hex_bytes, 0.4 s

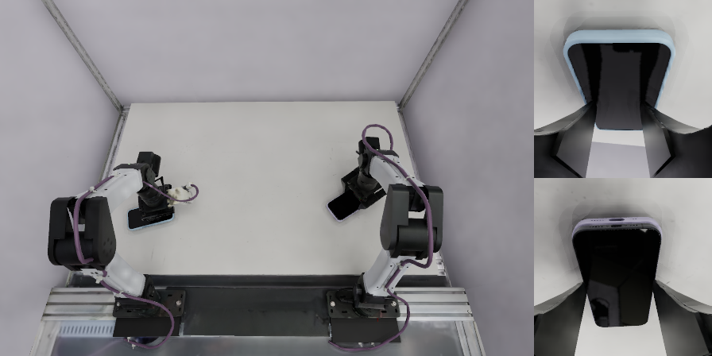R 279 897 409, 17 98 11, 53 0 -85, 71. L -394 902 365, -3 100 2, 26 2 -97, 46. Camera 927, -1 88 48, 100 2 0

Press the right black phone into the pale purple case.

7F48087FC7FD7F97FF62F84A7E266082180A8017D9
